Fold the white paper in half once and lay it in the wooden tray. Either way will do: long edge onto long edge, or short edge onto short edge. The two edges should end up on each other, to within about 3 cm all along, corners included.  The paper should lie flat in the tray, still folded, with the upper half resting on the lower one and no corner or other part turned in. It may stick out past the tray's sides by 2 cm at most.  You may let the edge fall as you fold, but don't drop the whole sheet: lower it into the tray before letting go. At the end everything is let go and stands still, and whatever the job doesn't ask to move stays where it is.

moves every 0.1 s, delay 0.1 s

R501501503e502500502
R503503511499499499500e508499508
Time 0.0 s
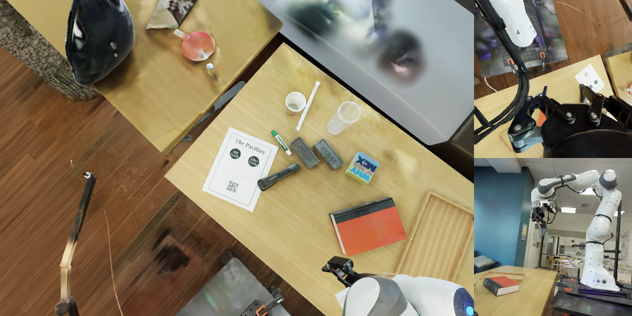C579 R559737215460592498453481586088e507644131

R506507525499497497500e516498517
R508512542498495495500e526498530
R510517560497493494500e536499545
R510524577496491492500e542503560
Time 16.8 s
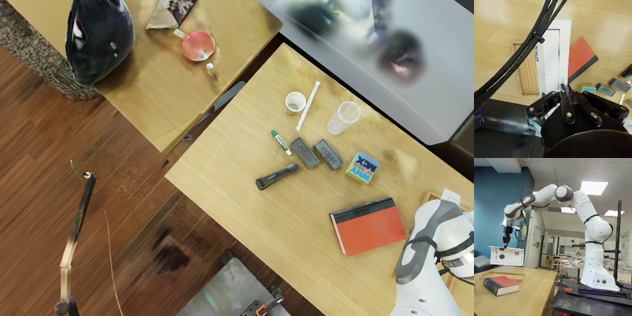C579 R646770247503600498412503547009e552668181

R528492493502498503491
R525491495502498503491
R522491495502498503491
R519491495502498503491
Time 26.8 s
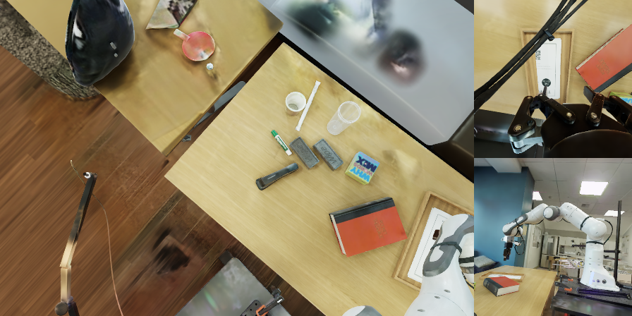C579 R673802237500600500411500545088e574696183

hold
hold
hold
hold
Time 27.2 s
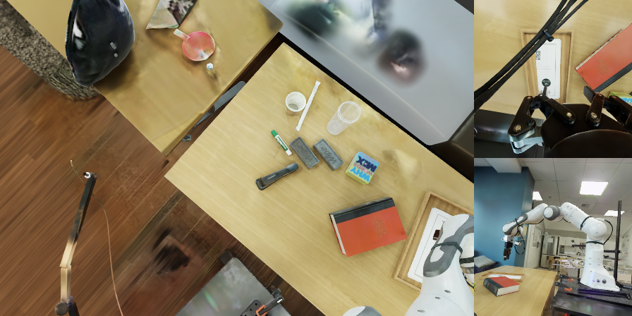C579 R673801236500600500411500546088e574696183

hold
hold
hold
hold
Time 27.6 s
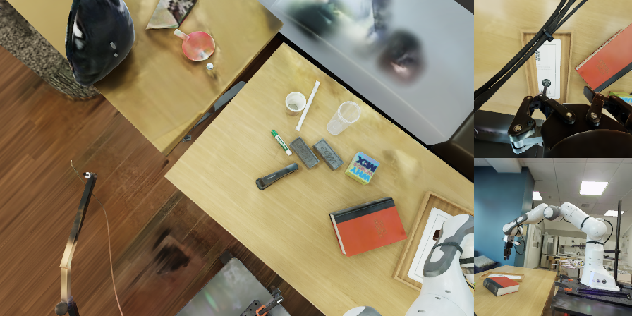C579 R673801236499600500411500546088e574696183

hold
hold
hold
hold
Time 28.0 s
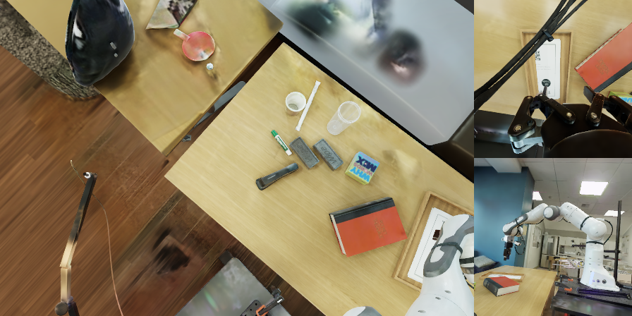C579 R673801236499600500411499546088e574696183

hold
hold
hold
hold
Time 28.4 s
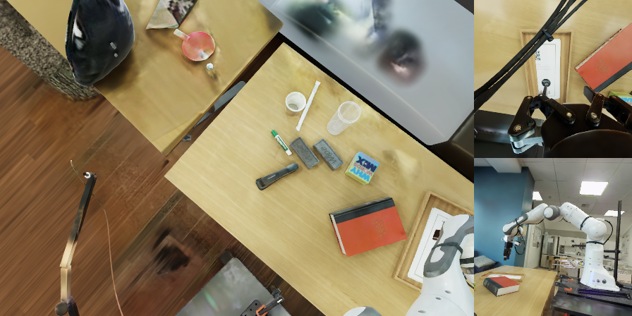C579 R673801236499600500411499546088e574696183

done
